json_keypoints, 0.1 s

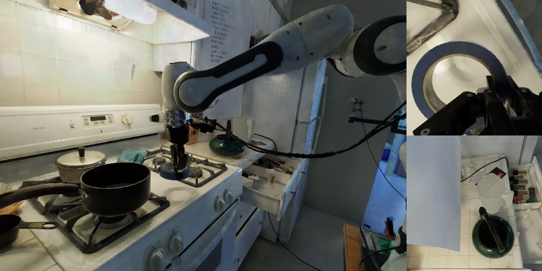R 650 193 272, -3 -7 -100, -81 58 -1, 18. Camera 259 671 544, 53 -82 -22, -83 -55 8
{"arm": {"points": [653.7, 200.9, 391.6, 665.1, 181.7, 272.2, 634.4, 203.5, 271.7]}}

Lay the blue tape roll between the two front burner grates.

{"arm": {"points": [656.8, 195.1, 393.2, 658.9, 181.1, 273.6, 642.5, 192.6, 273.7]}}
